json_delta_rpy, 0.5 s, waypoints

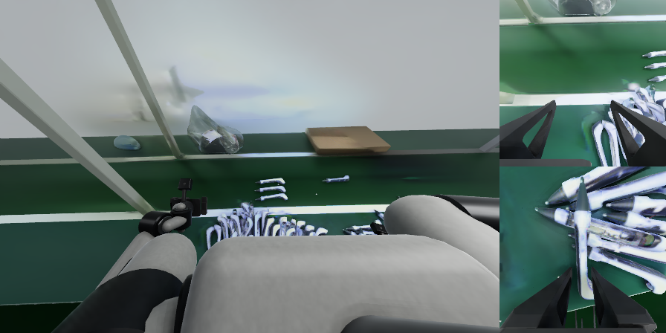R 203 -420 35, 20 -5 -98, -31 -95 -1, 31. L 381 293 165, 70 1 -71, 1 -100 -1, 89. Base. Camera 65 58 701, 70 0 -71, -1 -100 -1

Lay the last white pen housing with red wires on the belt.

{"right": {"position": {"x": 0.0, "y": -0.3, "z": -15.9}, "grip": 0.30}, "left": {"position": {"x": 0.0, "y": 0.2, "z": -0.3}}}
